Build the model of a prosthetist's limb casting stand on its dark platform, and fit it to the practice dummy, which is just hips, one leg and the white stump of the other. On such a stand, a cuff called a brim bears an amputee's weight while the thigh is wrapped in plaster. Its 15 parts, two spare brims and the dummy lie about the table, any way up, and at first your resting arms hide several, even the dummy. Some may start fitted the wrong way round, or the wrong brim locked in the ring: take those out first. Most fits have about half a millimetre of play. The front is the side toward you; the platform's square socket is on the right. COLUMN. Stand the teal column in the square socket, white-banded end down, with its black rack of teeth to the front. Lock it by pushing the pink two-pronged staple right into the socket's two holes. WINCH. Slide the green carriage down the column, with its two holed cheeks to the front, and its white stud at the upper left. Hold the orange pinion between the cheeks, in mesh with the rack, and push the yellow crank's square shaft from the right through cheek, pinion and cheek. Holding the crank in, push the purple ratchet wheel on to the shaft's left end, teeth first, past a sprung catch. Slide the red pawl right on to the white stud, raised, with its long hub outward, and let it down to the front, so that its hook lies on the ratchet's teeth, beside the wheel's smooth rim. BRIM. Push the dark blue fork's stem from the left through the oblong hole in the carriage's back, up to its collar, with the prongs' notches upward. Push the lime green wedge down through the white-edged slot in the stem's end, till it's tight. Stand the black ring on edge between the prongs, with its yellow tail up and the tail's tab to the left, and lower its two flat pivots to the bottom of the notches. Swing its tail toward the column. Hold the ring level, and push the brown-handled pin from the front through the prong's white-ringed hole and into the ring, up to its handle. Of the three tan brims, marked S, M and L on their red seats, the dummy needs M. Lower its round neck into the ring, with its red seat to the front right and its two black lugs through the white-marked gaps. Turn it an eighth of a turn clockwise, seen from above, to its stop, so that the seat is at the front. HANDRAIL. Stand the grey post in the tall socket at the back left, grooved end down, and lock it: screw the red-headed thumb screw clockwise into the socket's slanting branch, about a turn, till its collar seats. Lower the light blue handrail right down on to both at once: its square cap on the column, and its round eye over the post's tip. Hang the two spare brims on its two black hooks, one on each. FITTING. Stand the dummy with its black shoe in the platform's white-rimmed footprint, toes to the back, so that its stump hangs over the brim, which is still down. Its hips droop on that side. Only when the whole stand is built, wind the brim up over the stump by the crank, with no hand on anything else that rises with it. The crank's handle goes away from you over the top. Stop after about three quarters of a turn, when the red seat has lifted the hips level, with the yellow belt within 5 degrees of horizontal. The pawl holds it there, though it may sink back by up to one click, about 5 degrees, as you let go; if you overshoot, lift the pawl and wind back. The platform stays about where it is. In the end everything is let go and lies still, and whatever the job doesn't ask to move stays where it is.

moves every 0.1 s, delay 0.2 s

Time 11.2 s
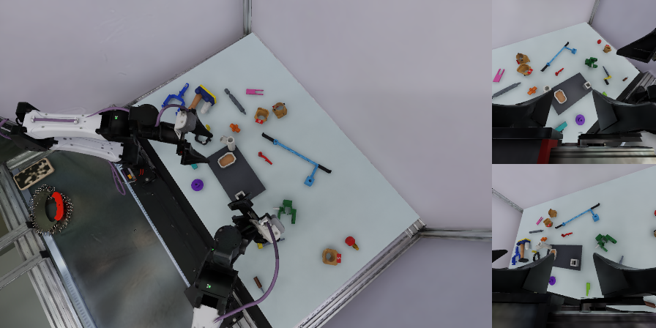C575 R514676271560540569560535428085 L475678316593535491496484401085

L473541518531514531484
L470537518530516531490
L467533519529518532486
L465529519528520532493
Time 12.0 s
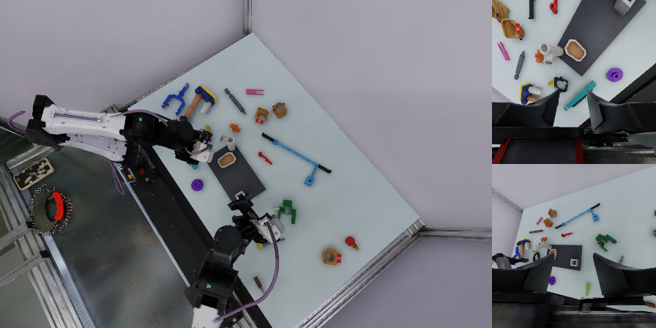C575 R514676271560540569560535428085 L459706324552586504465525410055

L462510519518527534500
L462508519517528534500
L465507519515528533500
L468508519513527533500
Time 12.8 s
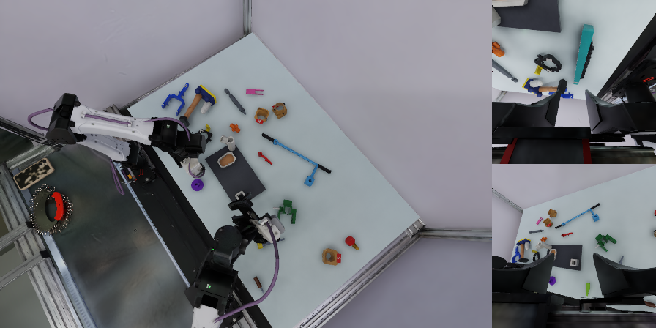C575 R514676271560540569560535428085 L442717334500598519418511444052

L486524511502502508500
L487519509501501506500
L491511507501501504500
L492506505501501504500
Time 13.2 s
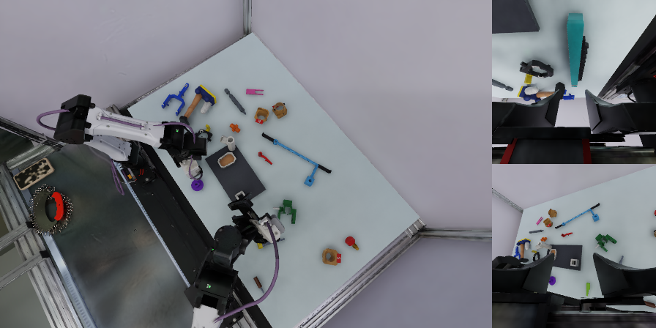C575 R514676271560540569560535428085 L439725336490597521414502449052

L494502504501501504500
L494501504501501504500
L493501504501501504500
L492500504501501504500
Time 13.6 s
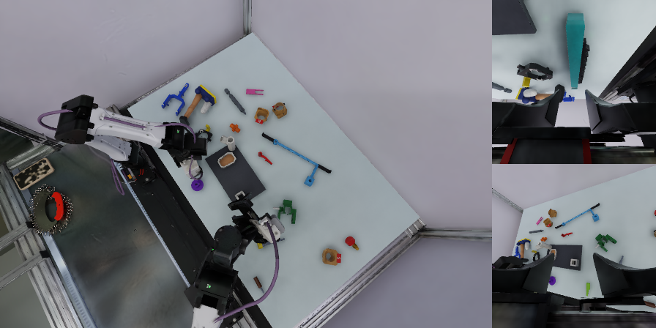C575 R514676271560540569560535428085 L438727337490597521414503449052

L492500503501500504500
L493500502500500504500
L495500501
L496500501
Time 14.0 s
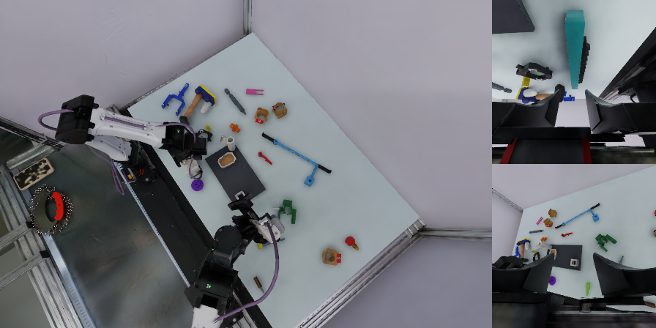C575 R514676271560540569560535428085 L438727337490597522414502450052

L497499500
L498499499
hold
hold
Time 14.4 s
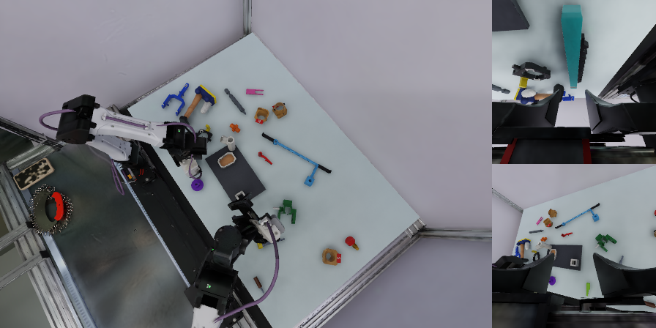C575 R514676271560540569560535428085 L437727338487597522414500450052

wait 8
L499505501
L497511503501500498500
L495516504
L493520505
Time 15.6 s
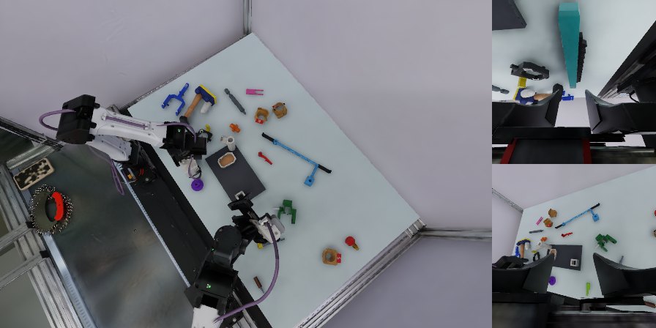C575 R514676271560540569560535428085 L436728338487597522414499450052

L498521507501500497500
L501523509501500496500
L504521508501501496500
L504519507501501497500
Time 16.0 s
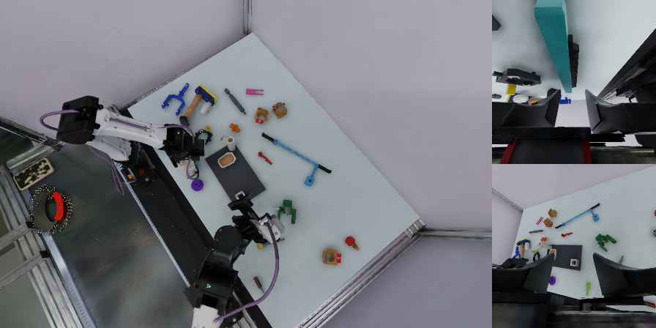C575 R514676271560540569560535428085 L433733338485596522414498449052

L505513506
L504508505
L503505505
L501504504
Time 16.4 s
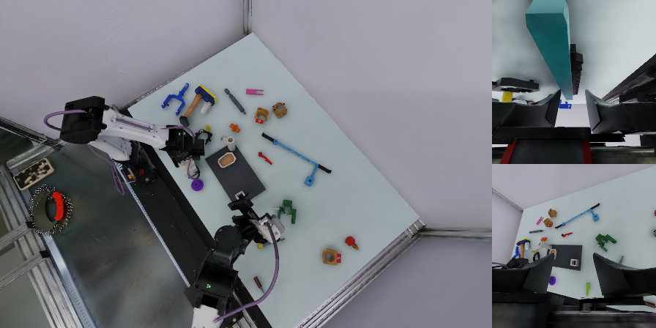C575 R514676271560540569560535428085 L433737339487597522414500449052

L500503504
L500503504
L499503503501500500460
L500502502501500500460
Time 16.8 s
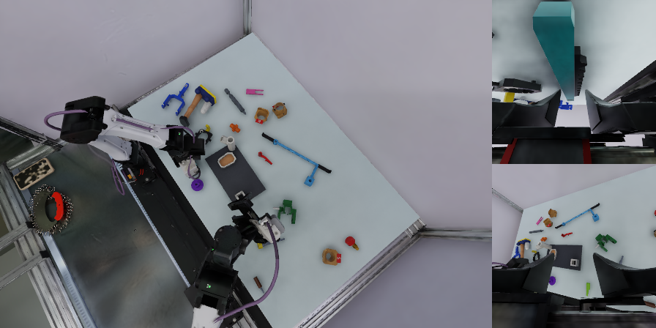C575 R514676271560540569560535428085 L434738340488597522414501449052

L500501501501500500460
L500501501500500500469
L500501501500500500469
L500501501500500500469
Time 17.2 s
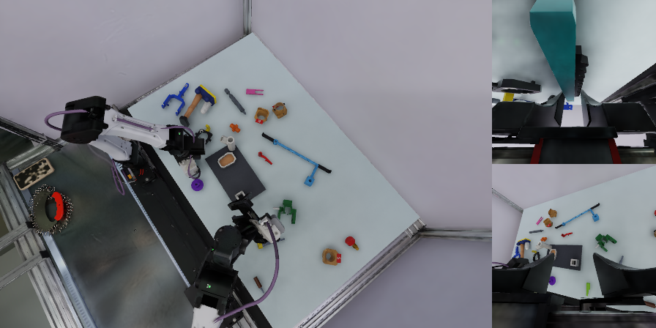C575 R514676271560540569560535428085 L434738340488597522414501449032

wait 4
R499511496491489503500 L494491499500500503490
R498522491482478505500 L488482499500500506490
R504528482479470509500 L491465495498498503490
R507526478480465511500 L496449492496497500490
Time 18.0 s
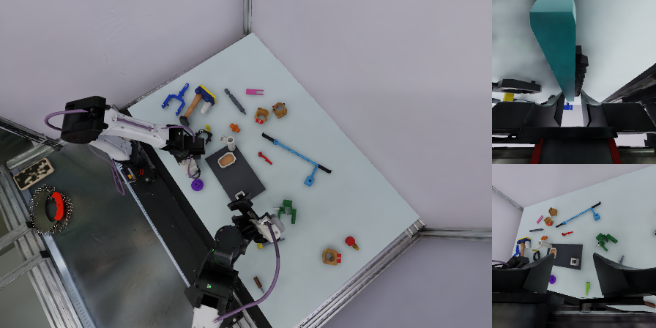C575 R514678270557543570561534429085 L433738340488597522414501450032

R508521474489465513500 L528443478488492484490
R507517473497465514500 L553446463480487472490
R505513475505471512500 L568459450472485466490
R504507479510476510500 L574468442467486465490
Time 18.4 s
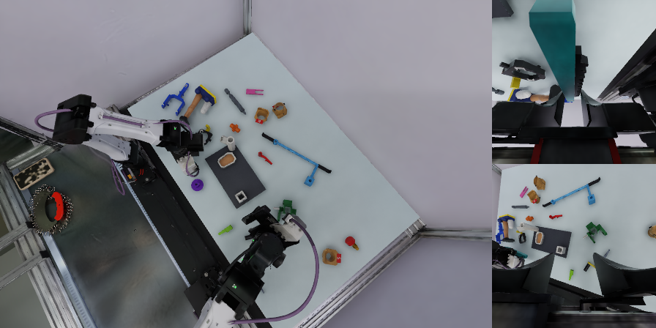C575 R522688261537563569570530435085 L436728339492598520415504448032

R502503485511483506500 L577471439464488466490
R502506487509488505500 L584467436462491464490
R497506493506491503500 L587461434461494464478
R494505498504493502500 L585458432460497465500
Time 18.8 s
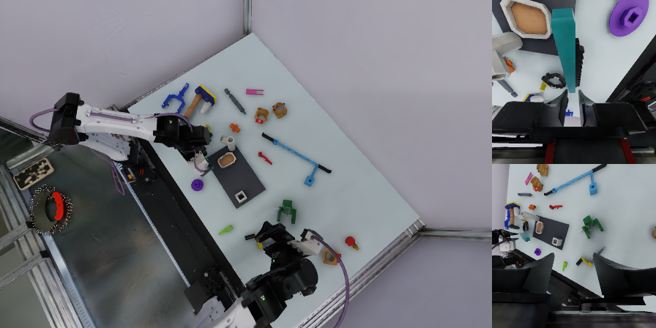C575 R528691252521562576573541446085 L453721328519598497425512435011

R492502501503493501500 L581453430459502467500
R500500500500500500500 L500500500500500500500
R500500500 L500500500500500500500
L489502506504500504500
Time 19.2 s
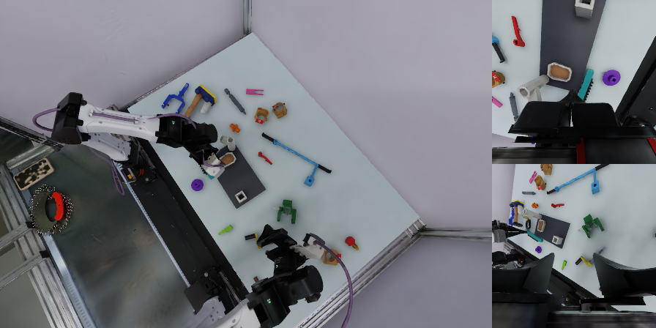C575 R528693251518560578574544449085 L472717315543586473432511428000

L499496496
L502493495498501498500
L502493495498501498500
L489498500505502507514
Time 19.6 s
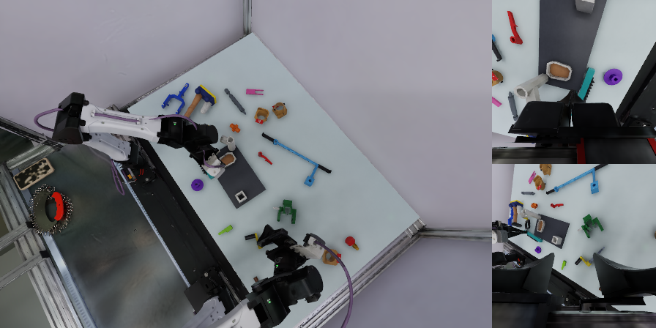C575 R529693251518560577574544448085 L470719317540588476432512428000

L476502504512503517507
L467502508520507526540
L465496510525510530534
L468488511528513530537
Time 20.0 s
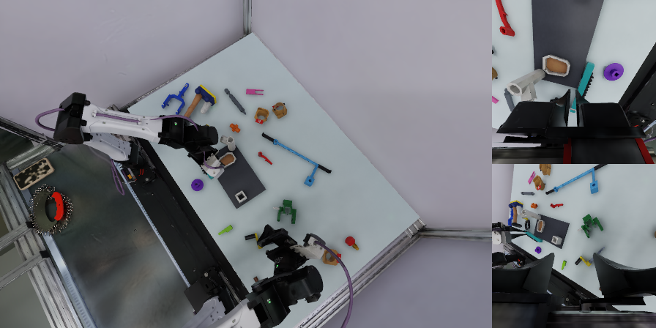C575 R529693251519561577573544448085 L466721318532593481431510429012

L469484514529515529512
L477485513526515524506
L483489511523514520500
L490500509516509513500
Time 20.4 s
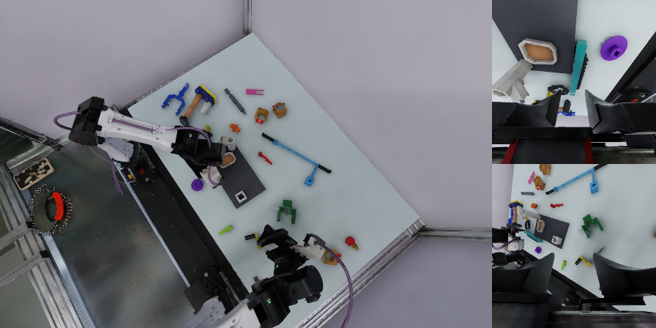C575 R529693251519561577573544448085 L460721320504600504420505440051

L497509507510506507500
L497512505505503504500
L494514504502501503500
L494509502
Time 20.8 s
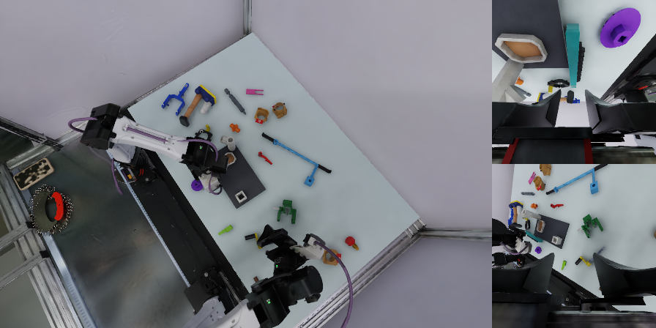C575 R529692251519560577573544448085 L457723323491598519414503449051

L497504501
hold
hold
L499498500
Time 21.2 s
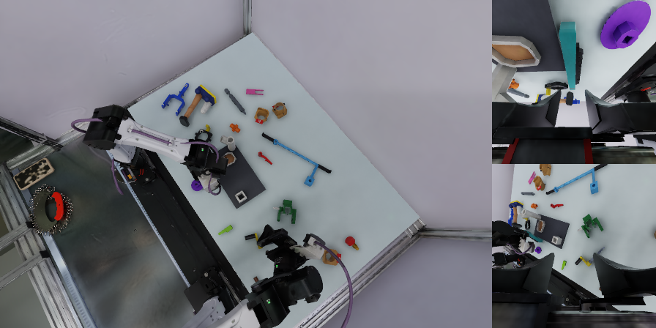C575 R529693251519560577573544448085 L455727323489597521414501450051

L498498500
L498498500
L499498500
hold
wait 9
